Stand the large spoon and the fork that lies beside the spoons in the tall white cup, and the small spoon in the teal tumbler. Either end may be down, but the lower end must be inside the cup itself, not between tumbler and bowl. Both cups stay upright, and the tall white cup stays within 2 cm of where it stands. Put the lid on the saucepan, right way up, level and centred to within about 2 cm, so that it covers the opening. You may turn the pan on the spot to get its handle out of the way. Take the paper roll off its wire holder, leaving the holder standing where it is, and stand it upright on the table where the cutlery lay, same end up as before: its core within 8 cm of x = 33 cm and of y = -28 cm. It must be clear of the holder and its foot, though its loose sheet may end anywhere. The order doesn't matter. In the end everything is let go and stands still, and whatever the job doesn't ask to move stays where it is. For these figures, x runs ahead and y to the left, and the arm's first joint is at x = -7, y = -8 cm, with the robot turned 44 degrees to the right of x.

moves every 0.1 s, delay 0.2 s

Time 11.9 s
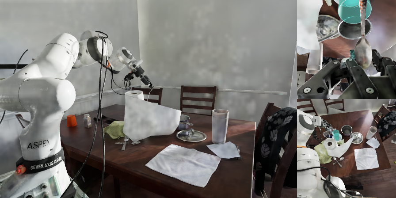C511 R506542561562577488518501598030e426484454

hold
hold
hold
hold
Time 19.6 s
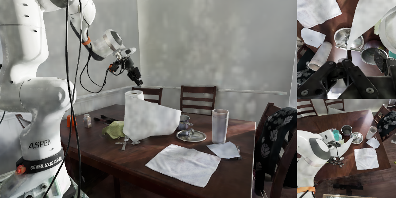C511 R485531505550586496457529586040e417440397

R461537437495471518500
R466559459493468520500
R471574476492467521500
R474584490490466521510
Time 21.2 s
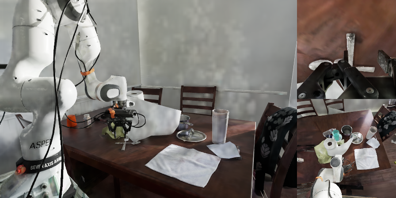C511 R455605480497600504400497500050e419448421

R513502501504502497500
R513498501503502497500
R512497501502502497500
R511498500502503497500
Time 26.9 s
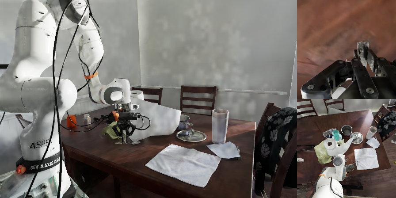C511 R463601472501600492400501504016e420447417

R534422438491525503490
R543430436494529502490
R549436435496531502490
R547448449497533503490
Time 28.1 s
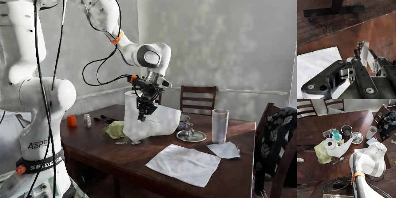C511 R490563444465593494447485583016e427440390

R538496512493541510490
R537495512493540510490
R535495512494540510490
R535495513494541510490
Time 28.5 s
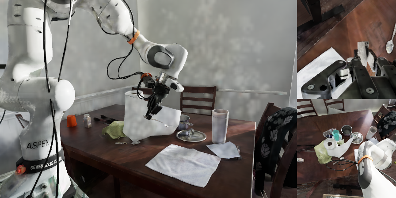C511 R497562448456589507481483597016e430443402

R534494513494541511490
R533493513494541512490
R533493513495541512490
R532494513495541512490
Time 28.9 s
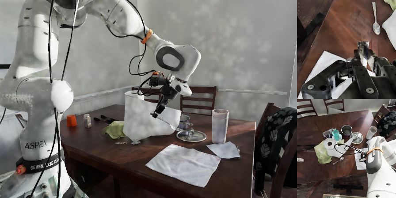C511 R507561453452584527527485595016e436447409

R532494512495541512490
R536490512496541512490
R541487513497541512490
R557479513499540510490
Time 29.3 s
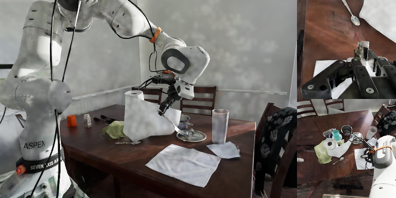C511 R514559456456579542559490580016e439449411

R570472513501539508490
R585465512502538506490
R594461512503537505490
R599459513503536504490
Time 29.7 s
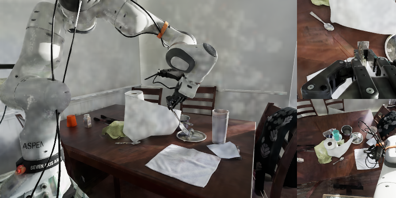C511 R529552460469574560586495551016e442450411

R601459515503536504490
R597465515503535504490
R593469514503533505490
R580480510502529505490
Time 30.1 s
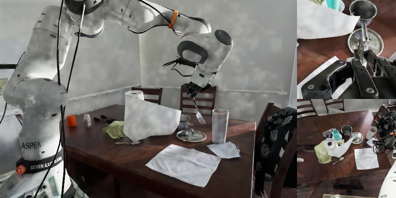C511 R560536462494568574599495513016e448454412

R569489507502525504490
R549498505501518504490
R533502504500513503490
R520503504500508503490
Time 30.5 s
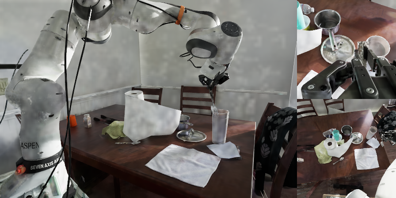C511 R578530463510565576599497490016e453458414

R514501504500506502490
R510500504500504502490
R509500503500504502490
R508500503500503502490
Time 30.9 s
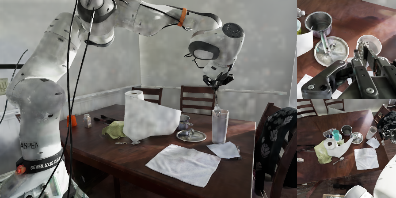C511 R583531463514565575599498484016e455460415

R507500503500503502490
R506501503499503501490
R505501502
R502501501
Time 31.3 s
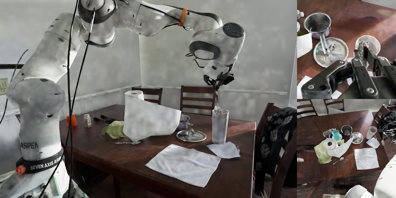C511 R584530463515564575598499482016e456461415

hold
hold
hold
hold
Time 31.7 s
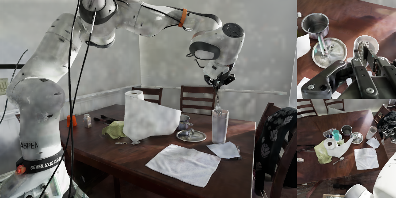C511 R585531464516565574598499480016e456461415

R500499502503499500490
R502498505505499499490
R506496513512499498490
R510495519518499496490
R514494524523498495490
R515495525525498494490
R515494526526497493490
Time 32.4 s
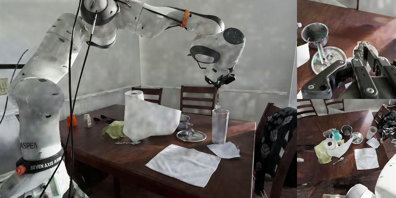C511 R588529469518553583598500478016e459463415

R516493527527497493490
R517492529525497493490
R518491531522497493490
R521491535515498495490
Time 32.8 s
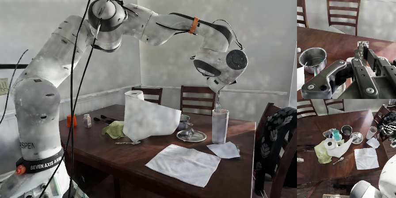C511 R593528476521529594598501478016e464468414

R523490540509498496490
R522490539505497497490
R522492537502498498490
R519503526
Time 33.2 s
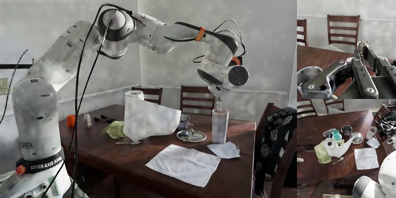C511 R598525486520516597598500479016e470475414

R515513517
R510528508
R507537503
R505546501
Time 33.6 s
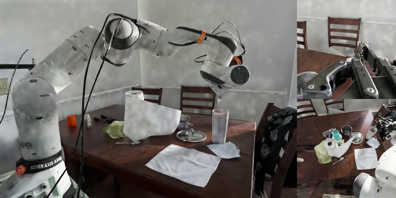C511 R602527493519516597598500480016e473482416

R503550500
R502553500501500497490
R501554501501500497490
R501552501501499497490
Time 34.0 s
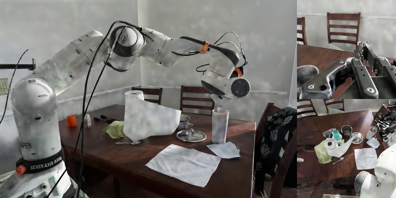C511 R603541492520517597598502480016e477488416

R501549501501499497490
R502540501501499496490
R502532502501499496490
R501524502501499497490
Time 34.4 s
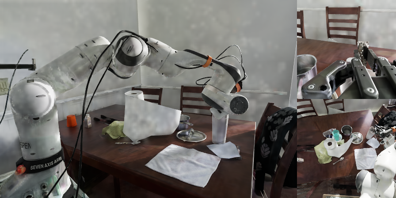C511 R602557491520517597598502480016e480495415

R501520503501499497490
R500515503501499497490
R500512503501499497490
R500507503501499497490
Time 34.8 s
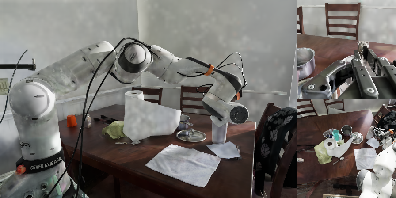C511 R603564491520517597598502480016e481500415

R500503503501500497490
R500501503501500497490
R499501503501500497490
R499501503501500497490
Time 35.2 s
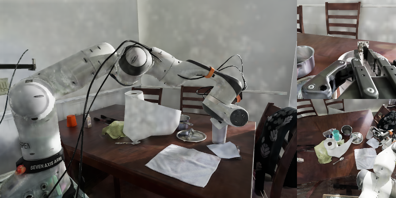C511 R603566491520516597598502480016e482501415

R499501502501499497490
R499502502
R499502501
R499501501501500499514
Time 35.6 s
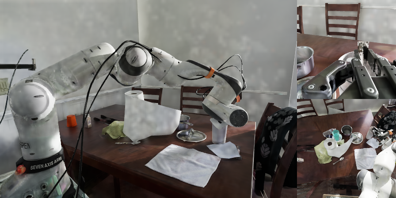C511 R603566491520516597598500480016e482502415

R499499500501500499509
R499499500500500500509
hold
hold
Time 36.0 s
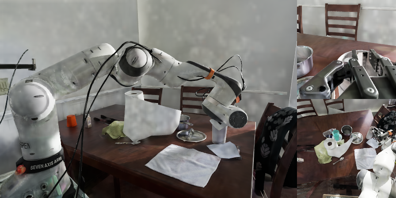C511 R603566491520515597598499480025e482502415

hold
hold
hold
hold
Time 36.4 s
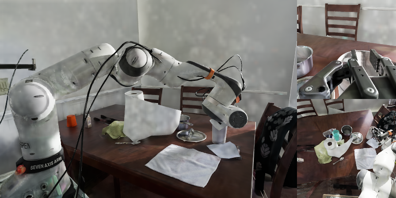C511 R603566491520515597598499480025e482502415

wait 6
R499497499
R499495498
R497483494
R496472489
R486464484498497499500
R476461481496496498500
R454475481491492495500
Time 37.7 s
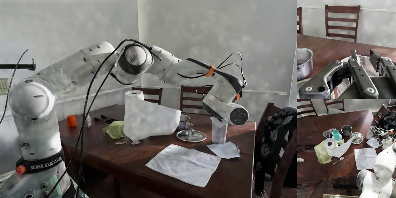C511 R603560490520515597598498481025e481497414

R436490482486489492500
R419505485483485489500
R409513487482484487500
R403516486481483486500
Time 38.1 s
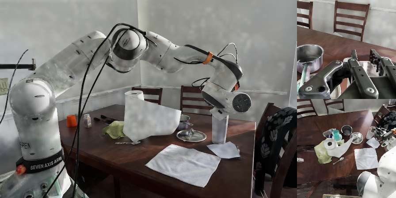C511 R591554485510525596599490492025e475484414

R401517484481482485500
R401516482480482484500
R404515481480483483500
R406514482480483483500
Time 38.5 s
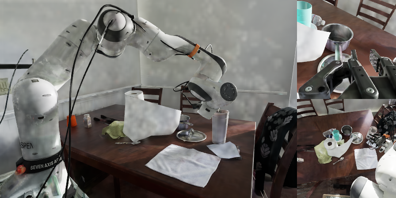C511 R567560484496541591597480513025e466471416

R407514482480483482500
R408513481480483482500
R409513480481482482500
R409511479481482482500
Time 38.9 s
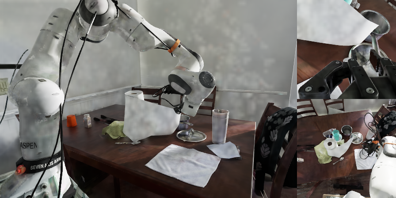C511 R536567480485563576587472540025e449456414

R411511479481481482500
R413510479482481481500
R414509481483481481500
R416508486483482482500
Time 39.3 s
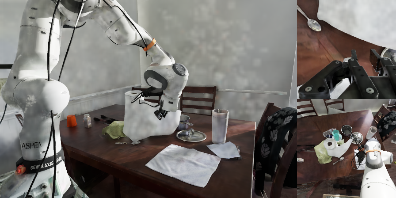C511 R509573476482580557572472563025e435446407

R418507492483482482500
R424505508483483482500
R429505523483483482500
R434506537484483482524
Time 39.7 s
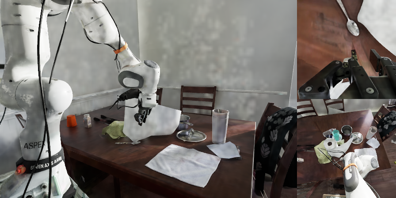C511 R485578474484591538554477581025e425441399

R438508547484483482524
R443511551484484483522
R448514553485485484512
R461524550486488484500
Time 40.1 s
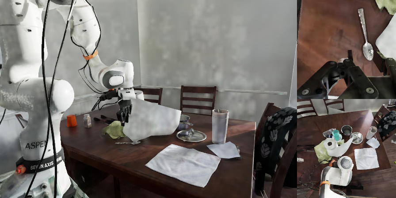C511 R458581484495599513530489595046e419440399

R471533545487490484500
R488547535490494484500
R500558526493497483500
R509559519495500485500
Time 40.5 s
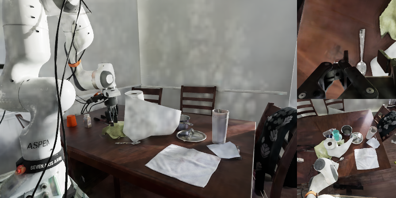C511 R444588494511599500516498599049e416443411

R513557517498501486500
R513542518500501490500
R511528519501500492500
R509514519502500495500
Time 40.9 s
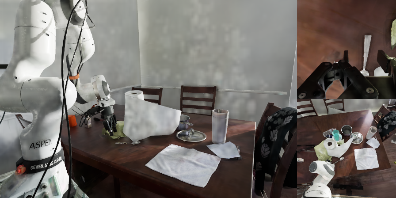C511 R445604494524597493516503599049e415450425

R508505519503500497500
R507501517503500498500
R507500515503499499500
R506500514503499499500
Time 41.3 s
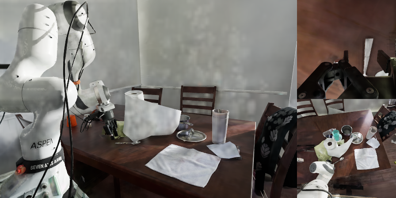C511 R446608495527596492516503599049e413453430

R505501514503499499500
R504501512
R503502508
R501502504
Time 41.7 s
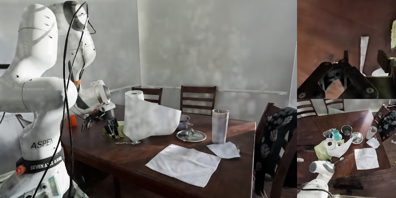C511 R447607497527596494516501599049e413453430

R500502502
hold
hold
hold
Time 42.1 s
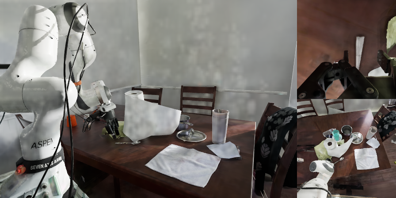C511 R447608499528596495515501599049e413454432

hold
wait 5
R500504499500500500480
R500509499500499500480
R500516499500499500483
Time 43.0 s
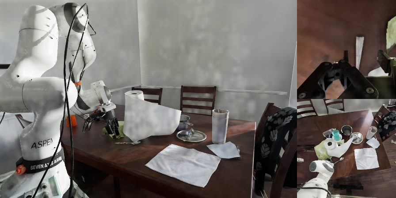C511 R447608499528596495516501599047e413455432

R500523499500499500493
R501524499
R501523500
R501518502
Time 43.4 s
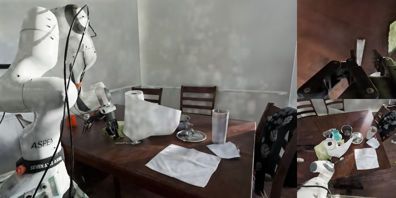C511 R447612498527596496515500599030e413456434

R501514503
R501510503
R502508503
R502506503
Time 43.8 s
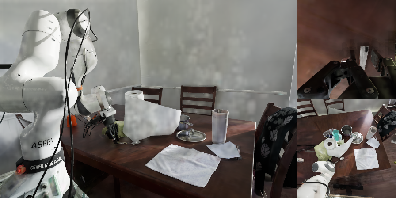C511 R447616498527596495515500599030e413459437

R502505502
R501504502
R501503502
R501503502
